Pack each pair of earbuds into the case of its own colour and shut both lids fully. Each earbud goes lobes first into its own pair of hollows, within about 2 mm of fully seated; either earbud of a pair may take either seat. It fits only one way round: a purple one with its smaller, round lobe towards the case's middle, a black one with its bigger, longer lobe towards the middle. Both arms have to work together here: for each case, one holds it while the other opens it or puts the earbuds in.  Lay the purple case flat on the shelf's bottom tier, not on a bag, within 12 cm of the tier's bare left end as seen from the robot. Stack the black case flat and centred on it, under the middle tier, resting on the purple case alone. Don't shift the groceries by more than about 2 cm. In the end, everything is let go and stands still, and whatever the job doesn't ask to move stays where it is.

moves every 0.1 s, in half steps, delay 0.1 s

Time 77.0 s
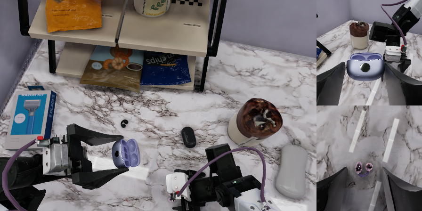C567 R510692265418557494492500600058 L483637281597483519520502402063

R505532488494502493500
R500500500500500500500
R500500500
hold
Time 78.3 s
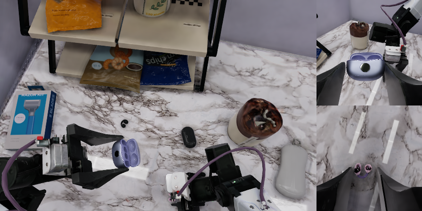C567 R510692265417556493492500600039 L483637281597483519520502402063

R502502499499500498490
R502502499499500498490
R502502499499500498490
R500502500499500498490
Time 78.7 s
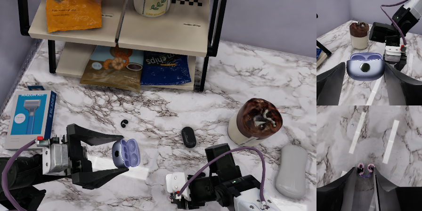C567 R510692265417556493492500600028 L483637281597483519520502402063

R501502502500502500495
R501502502500502500495
R501502502500502500495
R501502502500500500505
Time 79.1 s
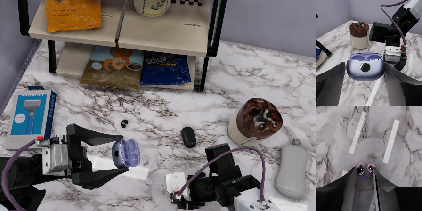C567 R510692265417556493492500600028 L483637281597483519520502402063

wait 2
R501484502
R501468502
R500448500501502498500
R498428499
R495404495505502496500
R490390493505502495500
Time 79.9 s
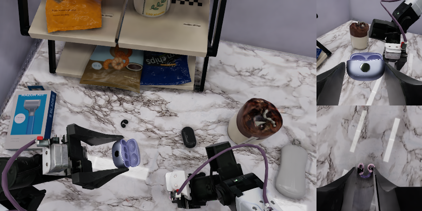C567 R510688265418557494493501600028 L483637281597483519520502402063

R491412490503502495500
R493418483500504492500
R497420476497506488500
R495416476496506487500
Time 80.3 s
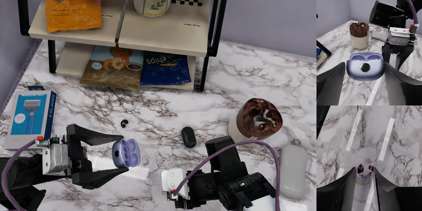C567 R508675265420560496493497600028 L483637281597483519520502402063

R493398481501506487500 L516500475500510500490
R495396481501508487500 L529500448500522500490
R498400478498508486500 L541500426500530500490
R499402473498510486500 L546502412500534500490
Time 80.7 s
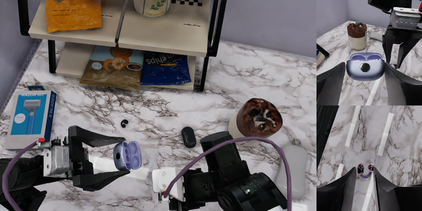C567 R506659265424565499494495600028 L486637276598483513513503401063

R501400473498510484500 L546502412500534500490
R501400473500510485500 L544504415500534500490
R501398473500510485500 L529506442498522501490
R503404472499510484500 L518506468498512501490
